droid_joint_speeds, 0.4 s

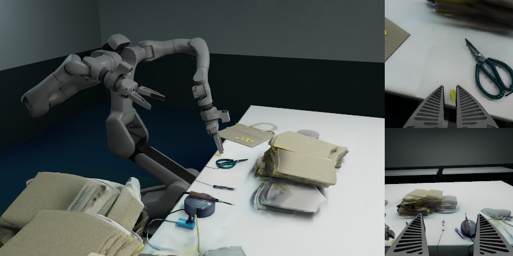R joints -136 -30 103 -167 135 -57 -37, 352 -334 385, 93 0 -38, -1 -100 -3, 119. L joints -17 27 125 -106 -165 -8 60, 532 66 31, 30 7 -95, 21 -98 0, 27. Camera 997 -1668 808, -32 88 -34, 94 34 0

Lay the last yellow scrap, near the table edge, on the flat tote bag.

[0.00, 0.00, 0.00, 0.00, 0.00, 0.00, 0.00, 0.01, -0.02, -0.08, 0.07, 0.03, -0.05, -0.05, -0.06, 0.76]
